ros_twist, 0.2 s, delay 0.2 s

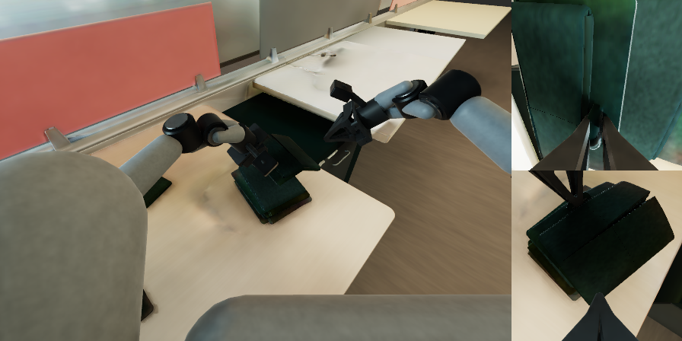R 534 -111 196, 16 69 -71, 98 -22 0, 0. L 532 51 128, 25 -48 -84, -44 72 -54, 9. Base. Camera 65 62 546, 71 2 -70, 1 -100 -2

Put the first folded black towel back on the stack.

right_twist: {linear: {x: 0.000, y: 0.000, z: 0.000}, angular: {x: 0.00, y: 0.00, z: 0.00}}
right_gripper: {position: 0.000}
left_twist: {linear: {x: -0.047, y: 0.066, z: -0.094}, angular: {x: 0.01, y: 0.02, z: 0.01}}
left_gripper: {position: 0.000}
cmd_vel: {linear: {x: 0.000, y: 0.000}, angular: {z: 0.00}}
